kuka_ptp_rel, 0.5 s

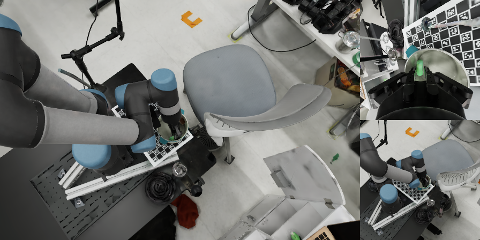R joints -206 -97 152 -147 -116 168, 263 -97 218, -17 -40 -90, 20 88 -43, 22. Camera 157 -263 1160, 16 21 -97, 79 -61 0

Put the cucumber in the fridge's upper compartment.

PTP_REL {A1 -5.94, A2 -3.30, A3 -0.02, A4 3.18, A5 7.65, A6 -5.51}
GRIP(22.1)
